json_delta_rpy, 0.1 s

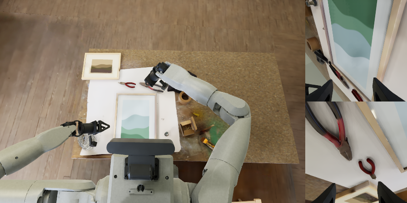R 654 13 120, 8 38 -92, -84 53 14, 47. L 341 249 128, 22 -73 -65, -2 66 -75, 46. Camera 75 -28 1284, 35 1 -94, 4 -100 0

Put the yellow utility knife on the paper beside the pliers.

{"right": {"position": {"x": -8.3, "y": -9.1, "z": 9.0}, "rotation": {"roll": 0.6, "pitch": 1.5, "yaw": -3.9}, "grip": 0.57}, "left": {"grip": 0.52}}
